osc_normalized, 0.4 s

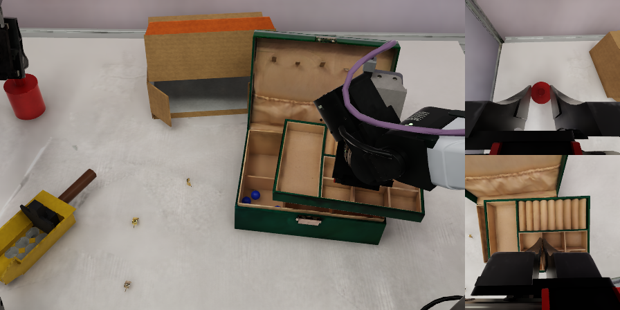R 265 -190 110, 74 -14 -66, -18 -98 1, 3. L 510 396 121, 92 -2 -40, -3 -100 0, 39. Camera -246 -5 699, 67 0 -74, 1 -100 1

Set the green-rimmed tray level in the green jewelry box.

[0.002, 0.096, -0.075, -0.027, 0.042, 0.058, 1.00, 0.000, 0.000, 0.000, 0.000, 0.000, 0.000, 0.02]
